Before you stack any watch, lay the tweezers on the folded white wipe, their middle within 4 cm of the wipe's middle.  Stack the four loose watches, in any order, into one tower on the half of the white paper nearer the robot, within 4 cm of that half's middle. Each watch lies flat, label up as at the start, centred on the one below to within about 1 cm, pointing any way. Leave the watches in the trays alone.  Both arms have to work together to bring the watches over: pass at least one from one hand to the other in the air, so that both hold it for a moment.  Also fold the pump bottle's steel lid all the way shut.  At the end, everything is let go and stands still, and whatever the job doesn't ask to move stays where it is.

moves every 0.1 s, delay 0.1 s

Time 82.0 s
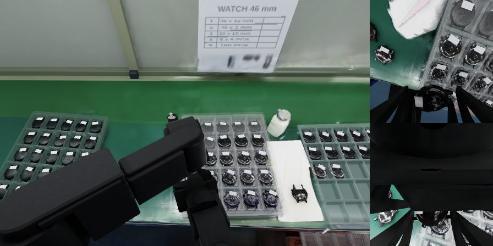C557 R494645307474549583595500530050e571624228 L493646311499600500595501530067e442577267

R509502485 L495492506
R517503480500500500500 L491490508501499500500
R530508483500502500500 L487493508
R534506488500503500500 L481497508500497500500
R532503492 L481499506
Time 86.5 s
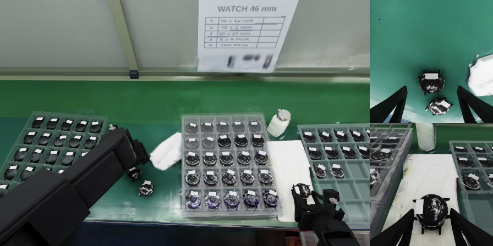C557 R579667297498548588600500503050e613618191 L451666318498600501589501545071e422586259

R500507496
R500507496
R500505497
R499503498
hold
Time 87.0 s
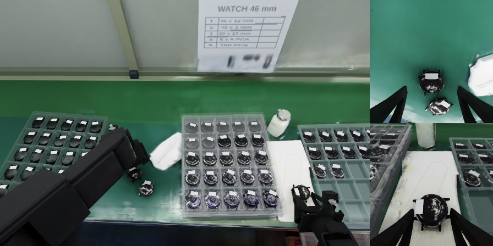C557 R579668297498549587600500503050e613618191 L451666318498600501589501545071e422586259

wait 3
R500502500 L500503500
R500503500 L500505500
R500504500 L499511499
R500503500 L500514499499501499500
R500502500500500499514 L503516498
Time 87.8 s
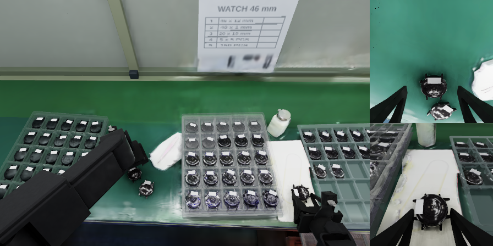C557 R579669296498548587600500503050e612618191 L450669319499600501590501545071e422587259

R500502500500500499512 L503515499
R500501500500500500508 L503510500
L503507500
L503503501
L503502500
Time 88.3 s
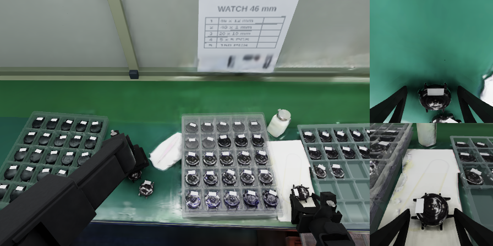C557 R579670296498548588600499503061e612618191 L450674318499600500590501544071e425590258

R500496500 L503501500500500501495
R500492500 L503501500500500501495
R497479500500499500500 L503502500500500501490
R492466499501496501500 L501501499500500500490
R485456499503493501500 L500501499500500501490
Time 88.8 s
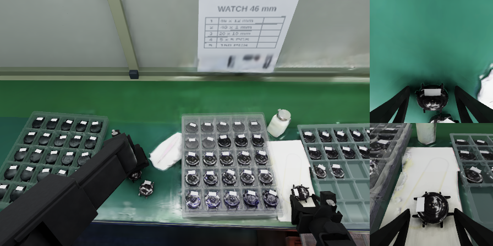C557 R578668296498551586600499503061e612618191 L451674319499600501590500544060e425590258

R482456497503493500500 L499501499500500501490
R482465499503494501500 L500501499500501500490
R475471500503494501500 L500501499500501500490
R470476500502494500500 L499501499500500500490
R469476501503494501500 L499501499500500500490
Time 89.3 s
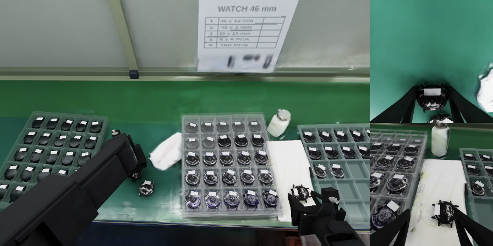C557 R571657294491551585599499511061e615615191 L451674319499600501590500544045e425590259

R465479503503495502500e488510507 L500498499500500500495
R460484502502496501500e482515509 L500495499500500500495
R457485502502496503500 L501494500500501500495
R458484503503496502500 L504485501501502500505
R460486504503497501500 L504476502
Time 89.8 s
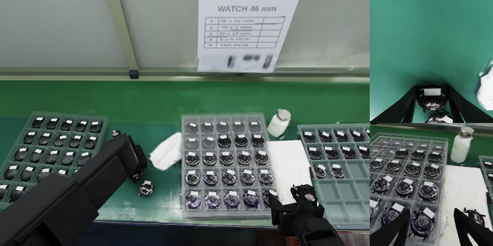C557 R556652294487551585599499517061e609620195 L452674317499600499589501545044e425590259

R456488502502496502500 L505471504502503499500
R456488502502495502500 L513467506502504499500
R459487503502496501500 L520463508503504500500
R460488503502497501500 L527464507504505500500
R460489503502496501500 L533468504503506500500
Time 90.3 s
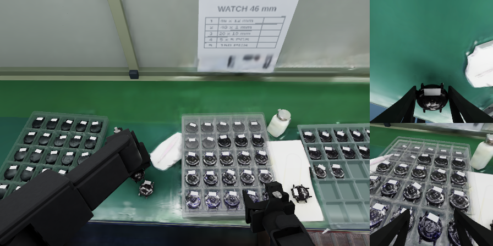C557 R538650296483550585598499521061e599625202 L456665315499600497589502545045e423586259

R462492502501497501500 L536471503503506500500
R464493503501498500500e473510511 L541472504503507499500e516493508
R476495503 L533477504503506499500e512495506
R476496502500498501500 L533480503502505498500
R475497503500498500500 L534477503502504498500
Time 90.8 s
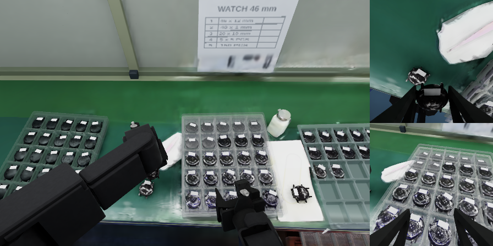C557 R521648296478549584597500525061e588630207 L468657313498600498592503540045e428584262

R468495505501498500500 L541473504503506499500
R473494503 L534478504503506499500
R480496503501498500500 L529483502503505499500
R484497503 L523486502502504500500
R483497504 L524485502502504500500
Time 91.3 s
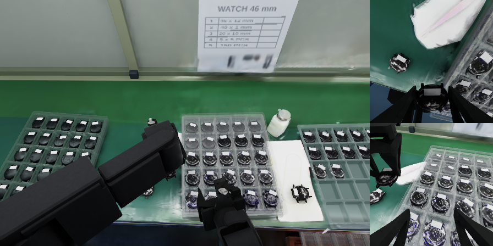C557 R510647297476549584596500527061e580631211 L481652312499600498593502536045e435582264

R480494503501498500500 L526483503503504500500
R486495503 L520485504503504499500
R493496504 L513487504502503500500
R493497503 L511488504502502500500
R492497502 L513487504502503500500
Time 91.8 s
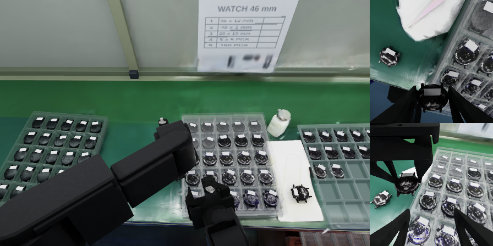C557 R503647298475550583596500529061e575632214 L488650310499600498594501534045e439581265

R492496503 L513487504502503500500
R492496503501499500500 L511487505503502500500
R492495503 L511488505503502500500
R495496503 L510489504502502500500
R497496502 L507489505
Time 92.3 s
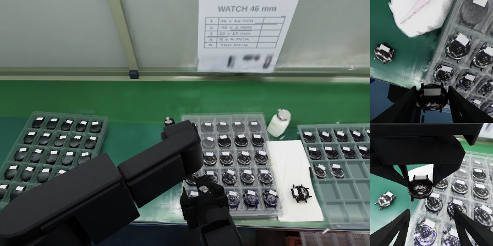C557 R500647298475550583596500529061e573632215 L492649310499600498595501532045e442580266

R499497503 L505489506
R500496503 L503490506
R500497503 L503491506
R500496503 L503491506
R500497502 L502493504
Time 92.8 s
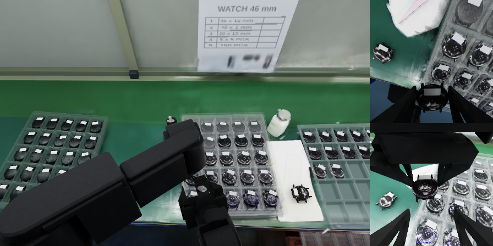C557 R499647298474549583596500529061e572632215 L493647310499600499595501532045e443580266

L501496502
hold
hold
R496498507
R492498512
R490498514
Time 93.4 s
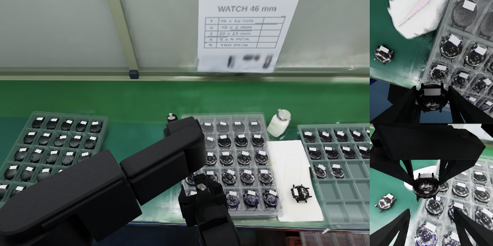C557 R499646300475549584596499529061e572631216 L493646311499600500595501531045e443579266

R495500508
R498502506
R498502506
R496500508
R495499508
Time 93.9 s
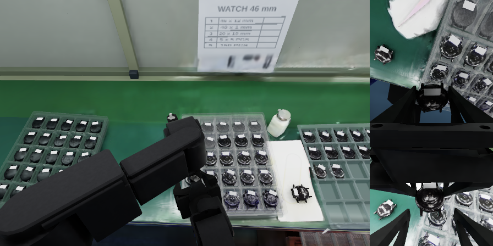C557 R496645304475549584595498530061e569630220 L493646311499600500595501531045e443578266

R496500507
R497501507
R498500506
R500500504
R502500502
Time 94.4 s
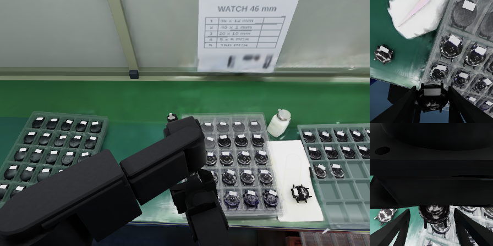C557 R494645307475549584595498530061e566629222 L493646311499600500595501531045e443578266

R502500501499500501495
R502501501499500501495
R502500501
R502500501
hold
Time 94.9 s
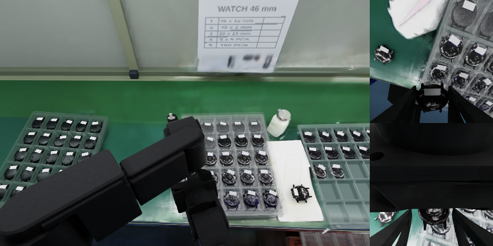C557 R494645307474549583595499530056e566629222 L493646311499600500595501531045e443578266

hold
R501500500500500500495
R500500500500500500495
R500500500500500500490
R500500500500500500490
R500500500500500500490
R499500499500500500490
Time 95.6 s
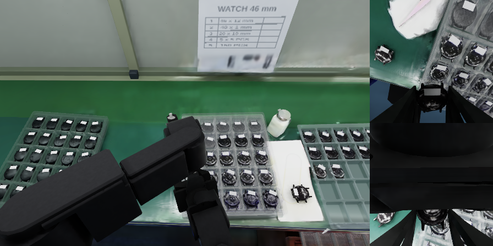C557 R494645307475549583596499530044e567629222 L493646311499600500595501531045e443578266

R499500499500500500495
R499500499500500500495
R499500500500500500495
R500500500500500500505
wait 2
L500501500500500499516
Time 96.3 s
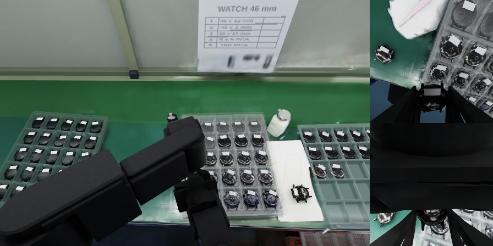C557 R494645307475549583596499530044e567629222 L493646311499600500595501531045e443578266

L500501500500500499516
L500501499500500500512
L501501498
hold
hold
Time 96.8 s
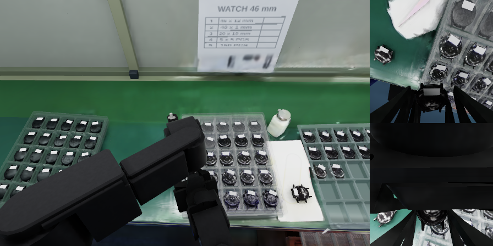C557 R494645307475549583596499530044e567629222 L494646311499600500595501531060e443578266

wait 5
R501501495 L499497502
R503502491 L498493504
R512502485 L494493504500502500500
R521503480501501500500 L490491505500503500500
R534504484501502500500 L483494504501504501500
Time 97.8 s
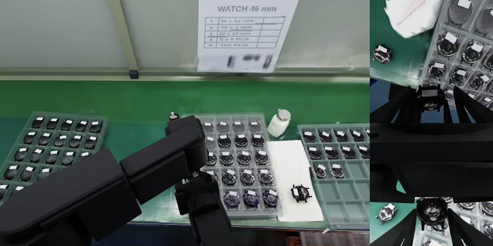C557 R497645305475549584596500529044e569630220 L494645311501600499596500528060e442578267

R536502490500502500500 L479499502501504501500
R537497495500503501500 L480501500500505501500
R538496498501504501500 L480505497500506501507e482493498
R538499497501504501500 L478508496500507501507
R539501496501504501500 L474508495500508502500
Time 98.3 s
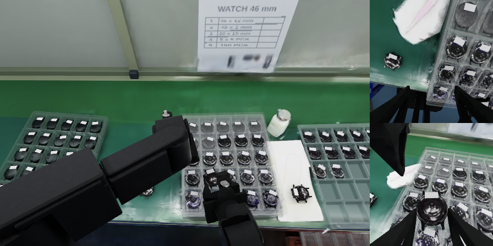C557 R514647301480549585597499524044e581630212 L488645311501600500598499519064e435576266

R528499497501503501500e516501484 L479505498500505502500
R527498497500503501500e515500484 L481508495500506501500
R531498497500503501500 L482511494500508501500
R538498497501503500500 L476514492499508502500
R532499499501503499500 L479513493499505502500
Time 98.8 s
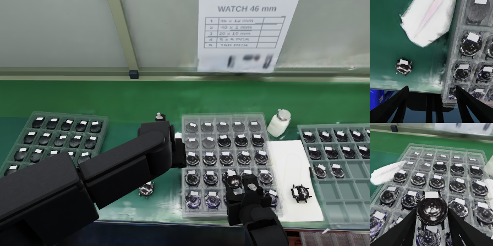C557 R529649299484549585598500519044e590629205 L480647311501600501600499506066e427575264

R528499498501503500500 L483514492499505501506
R529498497501503502500 L485515491499508501506
R538500496500504501500 L481517491498509502500
R533500498500503499500 L482514492498505502500
R529498498501503500500 L484513494499505502500
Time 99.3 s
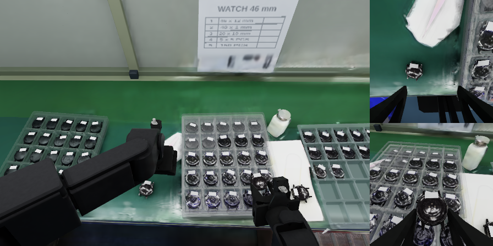C557 R545650299489550586599499513044e599626199 L473651309501600501600499493071e421575262

R530498497501503501500e513496484 L487513493499508501500
R538501496501503500500 L485515492498508501500
R531500498500503500500 L486513493498504502500
R530501499500503499500 L487513494499505502500
R532502499501504500500 L490513495499508501500
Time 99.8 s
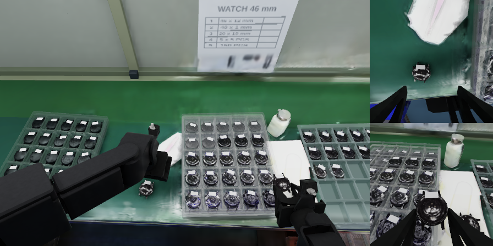C557 R559650298492548587600500509044e606623193 L470654308501600501598499481071e417575261

R542505497500505499500 L487515494498508501500
R533507497499504499500 L486513496498504502500
R528514498499503499500 L486515497499503503500
R523521498 L486517498499504502500
R527526496498503498500 L485519495498504502500
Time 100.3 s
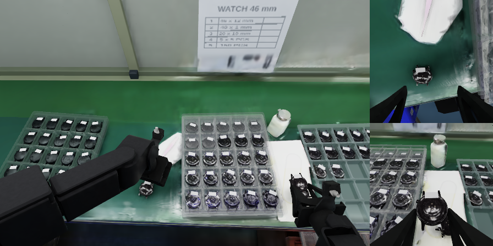C557 R571651297495547588600501506044e611620189 L469657307502600502594499467071e416576260

R522518497498503498500 L485515496499501502500
R512515498 L486513498499500502500
R507515499 L488512498499501502500
R507519498 L488513498499501503500
R506518497 L489513497
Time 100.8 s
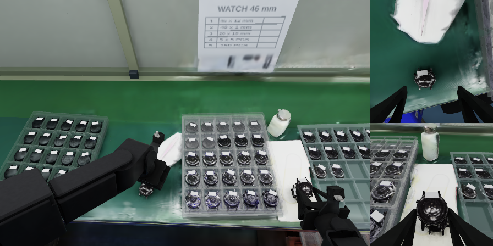C557 R577658297497547588600499504044e611620187 L468661307502600502592499462071e416577260

R503516497 L490512497498500502500
R501515497 L492511497
R500511497 L492510498
R500510497 L493512498499500501500
R499511497e494506496 L493514498
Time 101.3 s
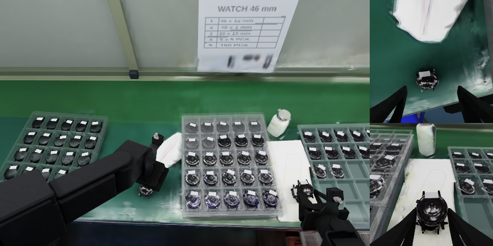C557 R579662297498547588600498503044e611620187 L466663307501600501592499460071e416578260

R499513497e493507496 L492515496499500502500
R500510497 L492512497
R502505498 L493509497
R502502499 L494507498
R502502498 L495507498
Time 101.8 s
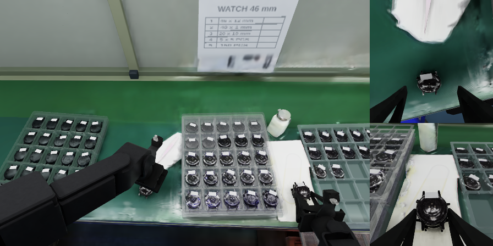C557 R578665296497548588600500504044e609622187 L465665307501600502591499460071e416579259

R502502498 L495507498
R502502498 L496506498
R501502499 L499503498
hold
hold
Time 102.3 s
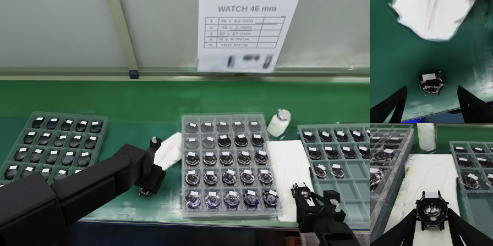C557 R579666296498548588600499503044e609622186 L464667306500600501592500460071e416579259

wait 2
R500502500 L500503500
R500503500 L500505499
R500504500 L500511499
R500504500 L500514499
R500504499499500500514 L500515499
R500504499499500500512 L499514500
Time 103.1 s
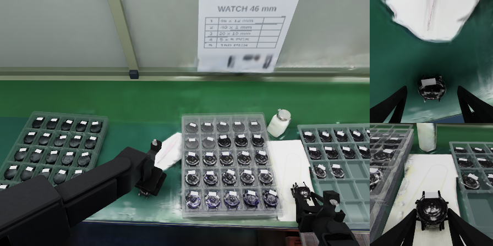C557 R579666296498547588600499503045e609622186 L464671306500600501592500460071e417581259

R500503499499500500508 L499511501
L499507501
L500503501
hold
R499497500 L500501501500500500495
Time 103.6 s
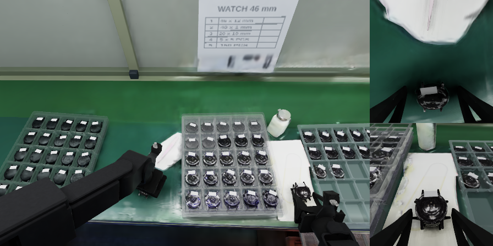C557 R579667296498548588600499503054e609622186 L464674306500600501592500460071e418583259

R499494500 L500501501500500500495
R496483499501498500500 L500501501500500500490
R493473499501497500500 L500501500499500500490
R485463498502494500500 L500501499499500500490
R482460498503493500500 L500501499500499500490
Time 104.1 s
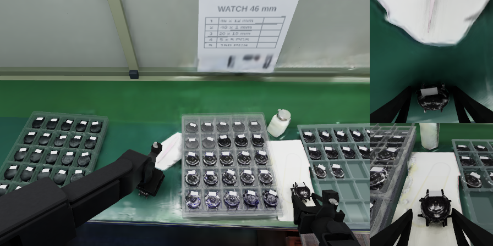C557 R577664295496551586600500505054e610621186 L464674306500600501591500460057e419583259

R473463498504492500500 L500501499500499500490
R466468499503492500500 L500501499499500500490
R473479499502494501500 L498501499499500500490
R470481502503495501500 L497498499500499500490
R464485502502496500500 L497495499500499500495
